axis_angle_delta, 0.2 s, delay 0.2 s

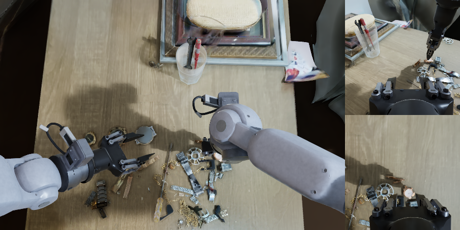R 417 -177 43, 9 0 -100, -1 -100 0, 41. L 429 -2 110, 34 -71 -61, -90 -44 1, 51. Camera 151 -45 1163, 31 -2 -95, -7 -100 0

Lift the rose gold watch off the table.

right position: 0.1 -0.6 -0.4; rotation: 0.02 0.93 0.37 5.6; gripper: 4.1
left position: 0.0 0.0 -0.1; rotation: -0.76 -0.53 -0.38 3.0; gripper: 5.1
